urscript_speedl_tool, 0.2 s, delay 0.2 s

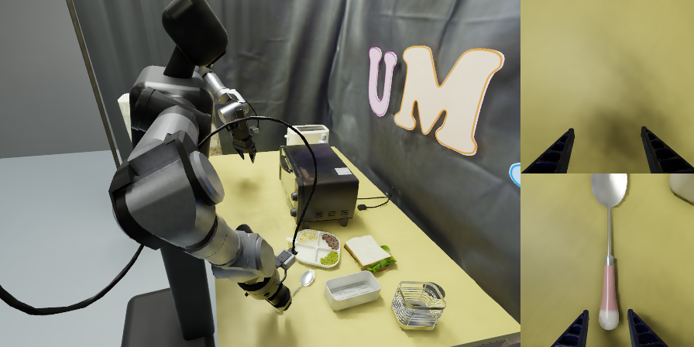R 49 692 483, 33 87 36, 74 0 -67, 35. L -64 611 1201, 21 94 26, 78 0 -63, 60. Camera 728, 0 50 87, 100 1 0

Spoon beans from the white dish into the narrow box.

speedl(in_tool([0.004, -0.001, -0.014, 0.01, 0.70, 0.01]), a=5) # right
rq_move(167) # right
speedl(in_tool([0.000, 0.000, 0.000, 0.00, 0.00, 0.00]), a=5) # left
rq_move(107) # left
